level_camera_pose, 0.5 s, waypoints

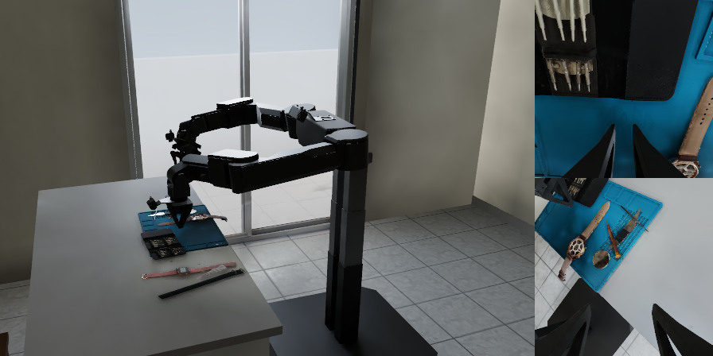R -323 671 1971, -8 75 -66, -80 35 49, 62. L -294 766 1650, -2 100 0, -45 -1 89, 16. Base. Camera 805, 0 34 94, 100 0 0
R419668743492575434420535549062 L426692663498600500455499589016 B500500500

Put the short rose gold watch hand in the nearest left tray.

L427694664499600500455499589017
